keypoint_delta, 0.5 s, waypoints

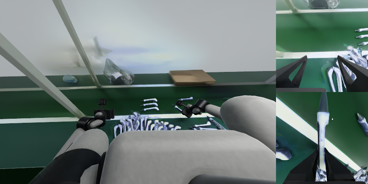R 408 630 350, 3 96 27, 71 -21 67, 17. L -238 536 314, -2 71 70, 100 1 2, 89. Base. Camera 701, 0 71 70, 100 1 0

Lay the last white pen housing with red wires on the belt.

R480498565508499503483497510 L500500500
